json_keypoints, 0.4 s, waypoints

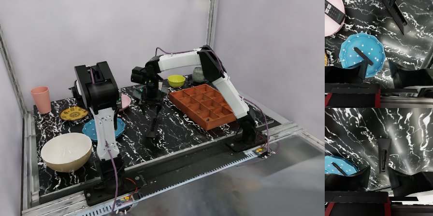R 318 24 72, 22 -6 -97, -55 -83 -7, 54. L 298 226 83, 25 -66 -70, -93 -37 1, 65. Camera -633 421 705, 78 -37 -51, -44 -90 0
{"right": {"points": [291.6, 30.7, 188.4, 338.1, 54.6, 74.2, 297.5, -7.5, 68.9]}, "left": {"points": [267.2, 305.2, 167.3, 258.4, 210.0, 83.3, 337.2, 241.5, 82.2]}}

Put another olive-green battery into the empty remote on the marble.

{"right": {"points": [281.6, -47.4, 233.8, 320.2, -33.4, 119.0, 301.6, -72.4, 116.2]}, "left": {"points": [267.2, 305.0, 166.1, 258.0, 209.7, 82.3, 336.8, 241.3, 80.6]}}
